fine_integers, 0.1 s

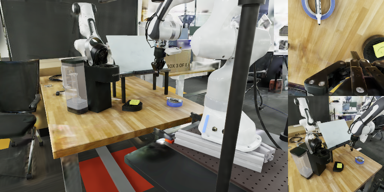R 520 -175 204, 13 3 -99, -20 98 1, 0. Camera -330 674 457, 72 -62 -31, -66 -75 0
52050,-17463,20411,-3031,29925,285,0

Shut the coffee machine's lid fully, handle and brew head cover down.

53263,-11257,27083,-3254,29599,258,4
